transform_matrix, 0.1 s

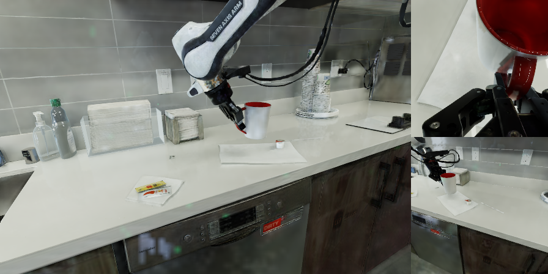R 650 18 120, -2 -54 -84, -100 7 -2, 12. Camera 42 398 314, 88 -36 -31, -40 -92 -5
matrix: -0.072 -0.997 -0.024 0.650 -0.840 0.074 -0.537 0.018 0.537 -0.018 -0.843 0.120; gripper: 0.012

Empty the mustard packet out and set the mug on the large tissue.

matrix: -0.041 -0.999 -0.035 0.651 -0.822 0.054 -0.568 0.018 0.569 0.005 -0.823 0.112; gripper: 0.000
